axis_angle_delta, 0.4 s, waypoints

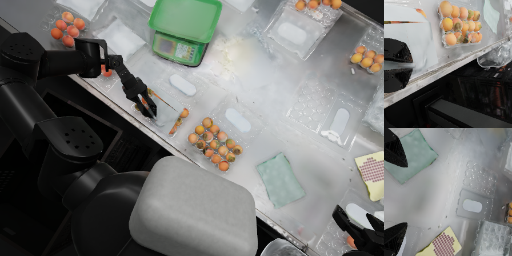R 377 -437 237, 52 24 -82, 40 -92 -1, 92. L 224 305 87, -22 -75 -63, -96 28 -1, 8. Camera 146 31 1002, 15 12 -98, 63 -78 0

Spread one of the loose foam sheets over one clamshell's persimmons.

left position: -0.4 0.0 -0.7; rotation: -0.27 0.81 -0.52 0.2; gripper: 0.0
